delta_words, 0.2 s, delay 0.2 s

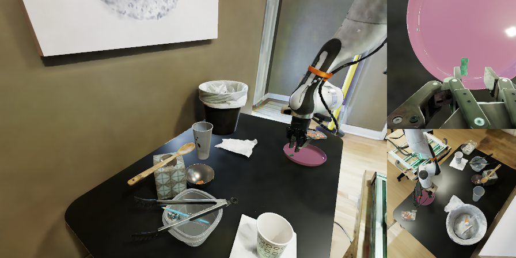R 468 513 751, 0 100 -1, 25 -1 -97, 36. Camera 567, -1 47 88, 100 3 0

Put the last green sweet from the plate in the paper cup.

R left 1 down 28 away 4 cw 3 open 1
